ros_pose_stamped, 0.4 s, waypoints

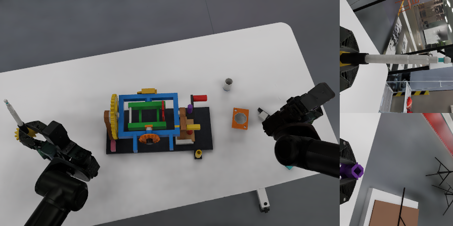R 484 -550 96, 32 -72 -61, -93 -37 -5, 22. L 562 344 102, 62 74 -26, 72 -67 -17, 19. Camera 149 -28 1099, 36 -7 -93, -18 -98 0
right_pose: {position: {x: 0.4843, y: -0.5499, z: 0.0962}, orientation: {x: 0.736, y: -0.514, z: 0.376, w: 0.227}}
right_gripper: {position: 0.0219}
left_pose: {position: {x: 0.5621, y: 0.3442, z: 0.1020}, orientation: {x: -0.748, y: -0.269, z: -0.525, w: 0.305}}
left_gripper: {position: 0.0187}

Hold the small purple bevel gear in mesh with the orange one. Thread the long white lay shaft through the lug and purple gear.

right_pose: {position: {x: 0.4662, y: -0.4542, z: 0.1921}, orientation: {x: 0.744, y: -0.561, z: 0.357, w: 0.057}}
right_gripper: {position: 0.0092}
left_pose: {position: {x: 0.5545, y: 0.3790, z: 0.1796}, orientation: {x: -0.826, y: -0.100, z: -0.441, w: 0.336}}
left_gripper: {position: 0.0044}
